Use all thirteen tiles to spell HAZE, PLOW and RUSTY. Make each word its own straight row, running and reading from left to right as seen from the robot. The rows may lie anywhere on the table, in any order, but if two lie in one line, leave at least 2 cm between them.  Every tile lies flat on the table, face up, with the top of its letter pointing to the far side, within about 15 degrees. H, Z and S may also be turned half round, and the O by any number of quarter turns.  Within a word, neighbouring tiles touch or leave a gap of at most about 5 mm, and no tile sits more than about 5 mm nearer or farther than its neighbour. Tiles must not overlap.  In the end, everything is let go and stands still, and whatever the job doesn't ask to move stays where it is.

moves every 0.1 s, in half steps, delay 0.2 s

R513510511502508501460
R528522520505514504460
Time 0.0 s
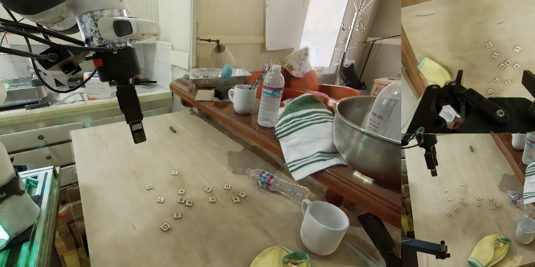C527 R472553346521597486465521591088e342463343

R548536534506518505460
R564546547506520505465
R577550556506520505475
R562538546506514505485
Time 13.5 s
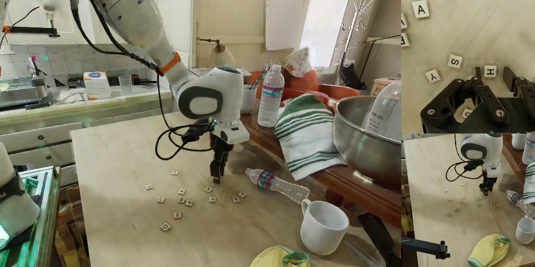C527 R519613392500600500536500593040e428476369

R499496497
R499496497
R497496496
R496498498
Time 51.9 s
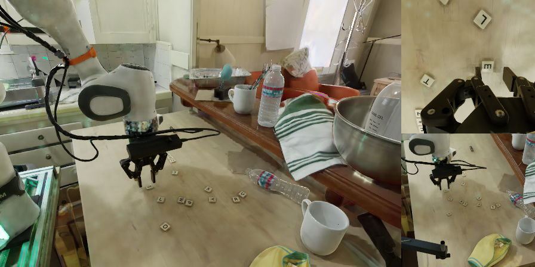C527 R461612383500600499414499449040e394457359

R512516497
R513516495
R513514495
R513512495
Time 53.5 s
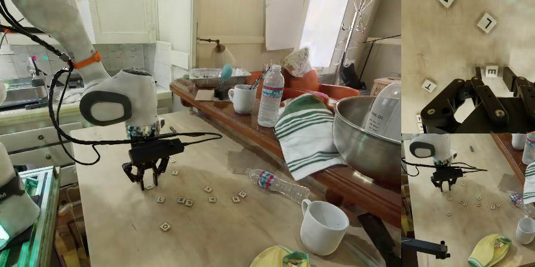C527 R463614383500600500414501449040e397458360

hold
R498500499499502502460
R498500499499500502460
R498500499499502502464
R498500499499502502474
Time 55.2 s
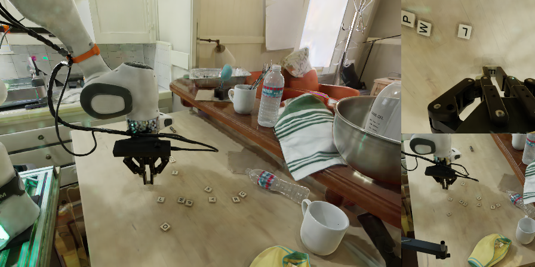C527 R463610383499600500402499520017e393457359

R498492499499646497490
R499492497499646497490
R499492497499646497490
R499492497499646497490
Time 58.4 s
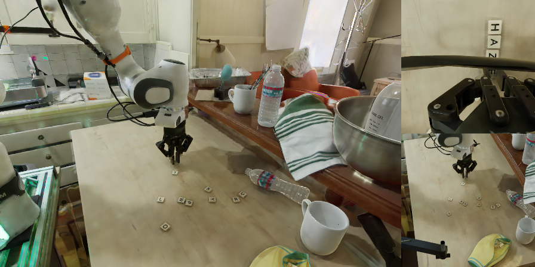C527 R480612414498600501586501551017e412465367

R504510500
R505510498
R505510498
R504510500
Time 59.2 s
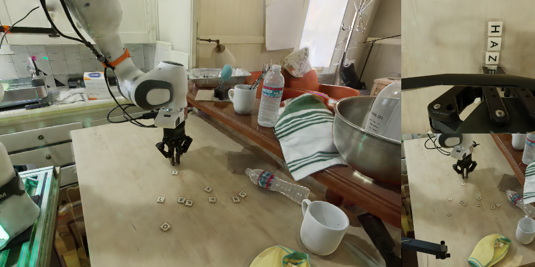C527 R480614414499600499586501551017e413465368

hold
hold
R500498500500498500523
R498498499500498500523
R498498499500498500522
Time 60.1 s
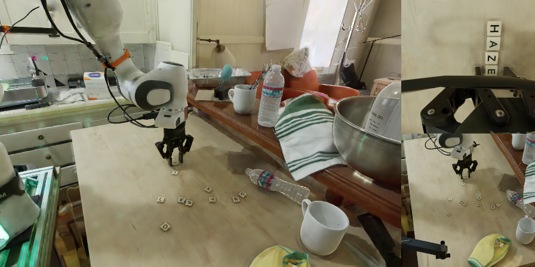C527 R481614414500600499586501551040e413465368

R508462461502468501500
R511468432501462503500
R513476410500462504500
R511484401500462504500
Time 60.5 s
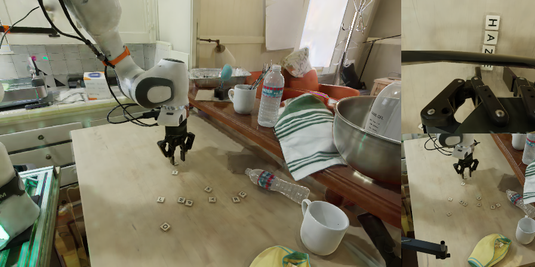C527 R485610410502600500578499563040e412464366

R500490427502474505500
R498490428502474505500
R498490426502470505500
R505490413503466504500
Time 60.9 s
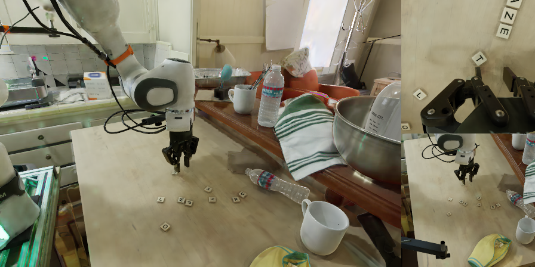C527 R488610399501600499569500572040e411463362

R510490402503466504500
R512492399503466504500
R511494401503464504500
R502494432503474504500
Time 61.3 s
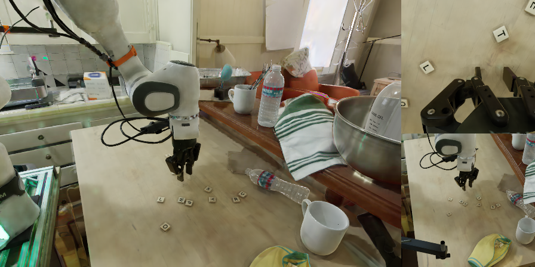C527 R492610386501600499556500583040e412463359

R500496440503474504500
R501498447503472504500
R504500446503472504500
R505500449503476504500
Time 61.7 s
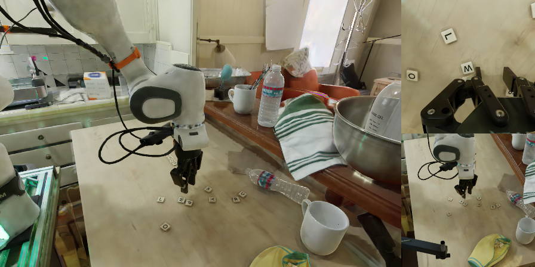C527 R495610374501600498543501590040e412463356

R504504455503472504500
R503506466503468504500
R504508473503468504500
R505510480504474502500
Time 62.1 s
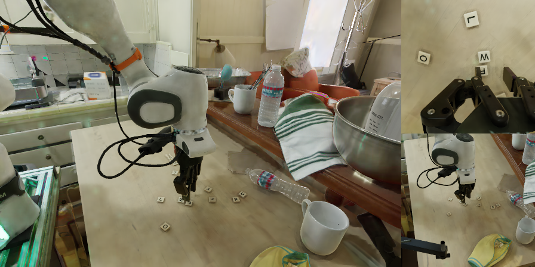C527 R495610368501600498530502595040e413463354

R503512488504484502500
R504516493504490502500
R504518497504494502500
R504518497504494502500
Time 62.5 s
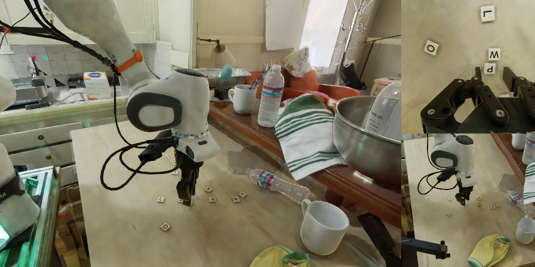C527 R495611366500600498523502597040e413464353

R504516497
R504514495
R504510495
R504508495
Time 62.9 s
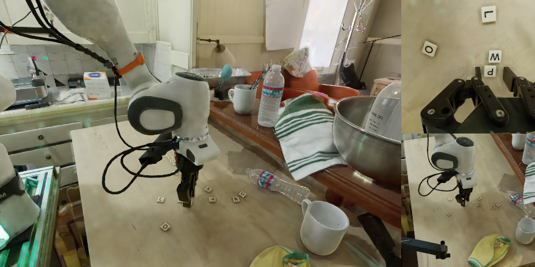C527 R495613366500600499522501597040e415465353

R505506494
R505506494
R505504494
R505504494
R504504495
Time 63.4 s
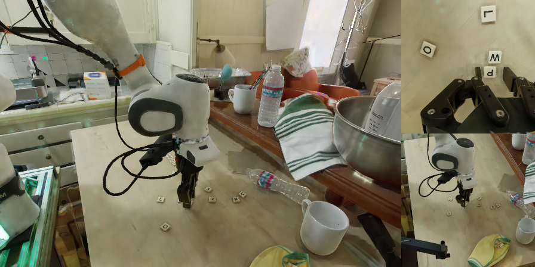C527 R496614366500600499522501598040e416465353

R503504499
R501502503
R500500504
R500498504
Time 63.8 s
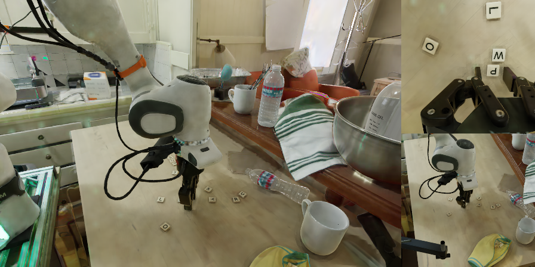C527 R496614365500600499521501598040e416465353

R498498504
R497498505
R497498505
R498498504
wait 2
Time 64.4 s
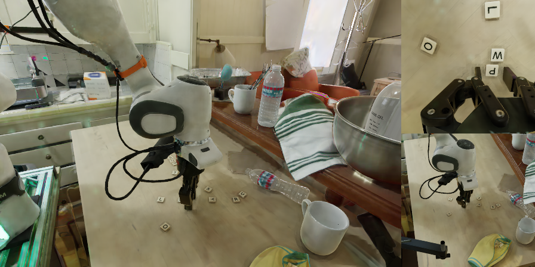C527 R496614366500600500521500598040e416465352

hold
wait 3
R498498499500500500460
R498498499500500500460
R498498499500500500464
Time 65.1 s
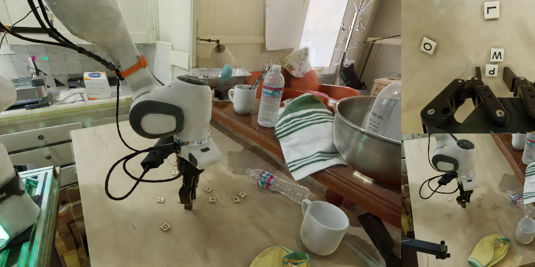C527 R496614366500600500521500598036e416465352

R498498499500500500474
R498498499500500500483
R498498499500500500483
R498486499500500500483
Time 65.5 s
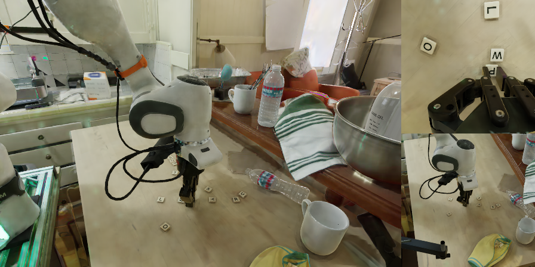C527 R496614366500600500521500598017e416465353

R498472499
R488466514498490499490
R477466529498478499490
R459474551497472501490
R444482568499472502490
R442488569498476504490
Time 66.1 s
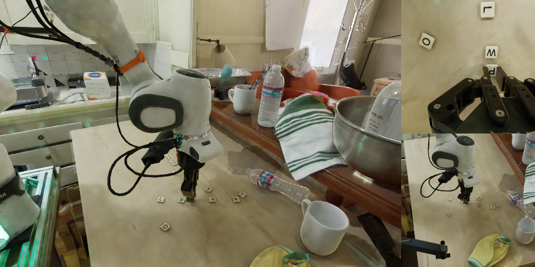C527 R495610371501600501511499599017e413463354

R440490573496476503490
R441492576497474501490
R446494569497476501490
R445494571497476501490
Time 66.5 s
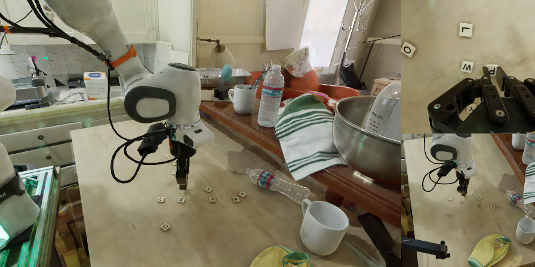C527 R488609383500600501498499600017e409462357

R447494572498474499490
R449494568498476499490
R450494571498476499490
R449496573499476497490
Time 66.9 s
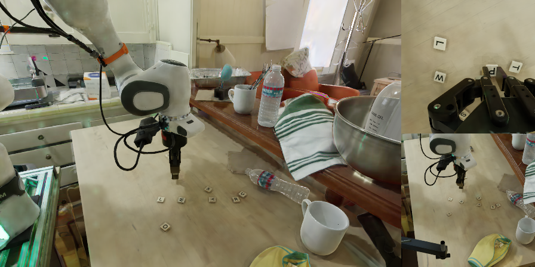C527 R481609393499600500487499599017e407461360

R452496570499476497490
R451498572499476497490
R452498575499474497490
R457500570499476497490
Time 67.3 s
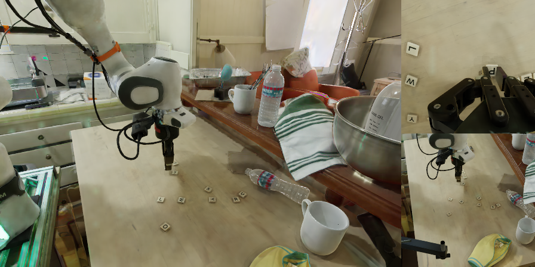C527 R473609406498600500474499597017e405461363

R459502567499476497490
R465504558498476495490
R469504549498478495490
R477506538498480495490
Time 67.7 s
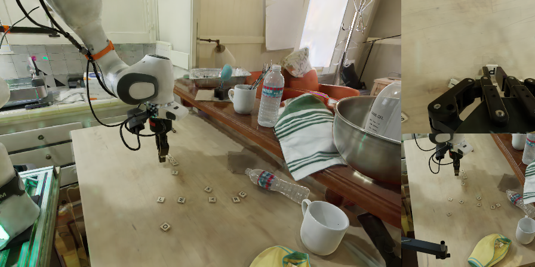C527 R467609416498600501463499593017e404461365

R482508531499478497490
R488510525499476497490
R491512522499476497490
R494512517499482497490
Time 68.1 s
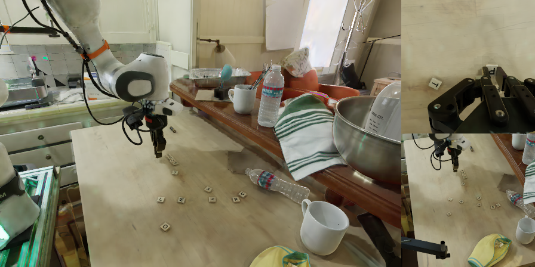C527 R463609421499600501454499589017e403461366

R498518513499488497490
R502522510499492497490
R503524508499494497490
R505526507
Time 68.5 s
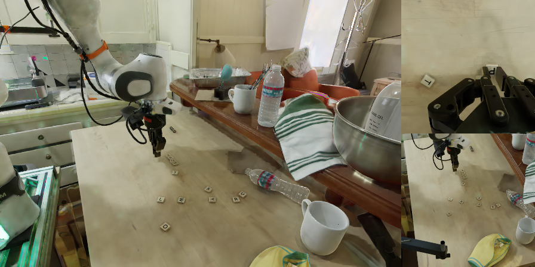C527 R462610422499600500450499586017e404461367

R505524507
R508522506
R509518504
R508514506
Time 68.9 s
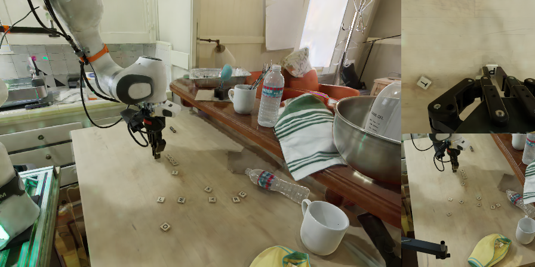C527 R462612422498600501448499585017e406462367

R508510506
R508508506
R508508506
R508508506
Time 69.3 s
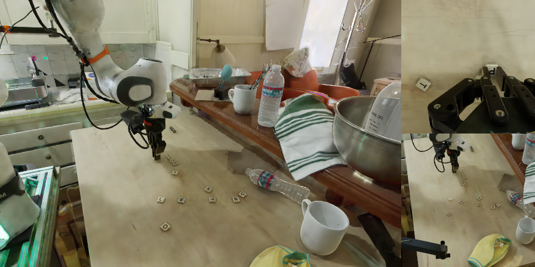C527 R462613422498600501447499585017e407462367

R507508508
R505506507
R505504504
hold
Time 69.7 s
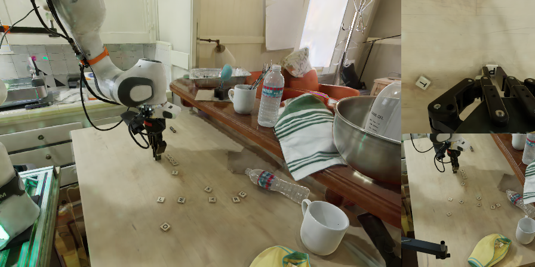C527 R463614422500600500448500585017e407462368

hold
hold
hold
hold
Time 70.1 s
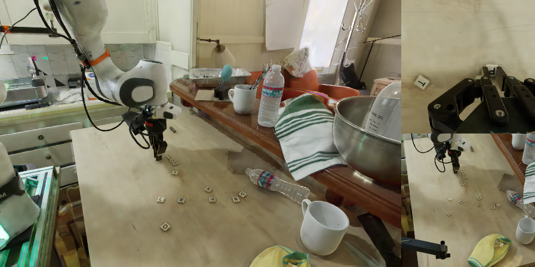C527 R463614423500600500448500585017e408463368

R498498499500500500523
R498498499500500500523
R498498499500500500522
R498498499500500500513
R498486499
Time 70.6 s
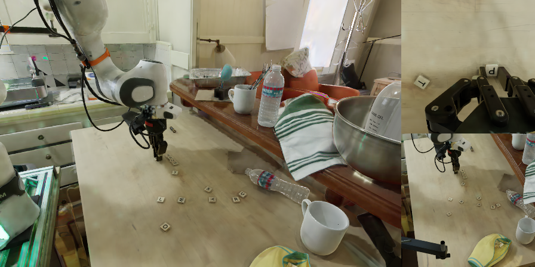C527 R463614423500600500448500585035e408463368

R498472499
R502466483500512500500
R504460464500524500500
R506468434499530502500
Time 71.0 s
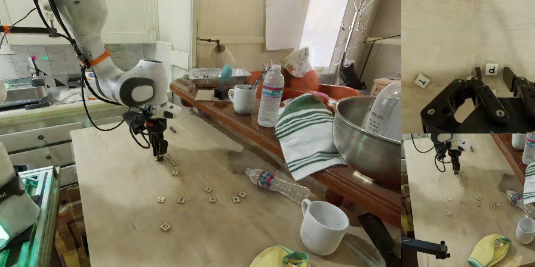C527 R464613423500600501449500586040e407462367

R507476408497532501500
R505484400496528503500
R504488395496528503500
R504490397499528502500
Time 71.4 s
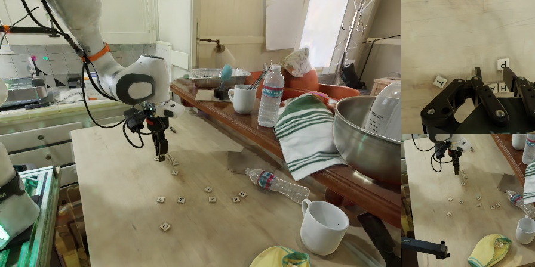C527 R468610412501600500463500593040e403460365

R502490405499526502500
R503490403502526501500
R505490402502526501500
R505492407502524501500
